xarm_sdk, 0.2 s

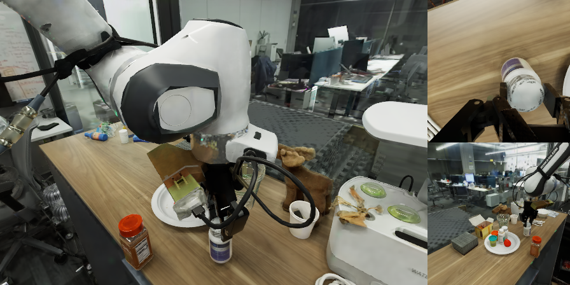R 532 -145 90, 1 0 -100, 32 95 1, 40. Camera 304 -346 423, 65 61 -45, 68 -74 -2
arm.set_servo_cartesian([531.8, -144.6, 89.6, 179.6, 0.5, 161.1])
arm.set_gripper_position(410)

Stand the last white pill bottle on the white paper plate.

arm.set_servo_cartesian([542.1, -101.6, 154.1, 179.8, -0.2, 174.7])
arm.set_gripper_position(4)
